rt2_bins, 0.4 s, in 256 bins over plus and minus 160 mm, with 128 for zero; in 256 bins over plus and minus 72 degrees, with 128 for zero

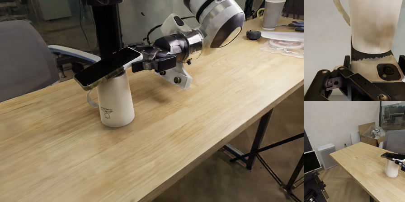R 586 -51 141, 9 99 5, -100 9 0, 76. Camera 209 195 332, 63 -54 -56, -68 -74 -5

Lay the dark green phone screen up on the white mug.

0 128 128 128 128 128 128 149
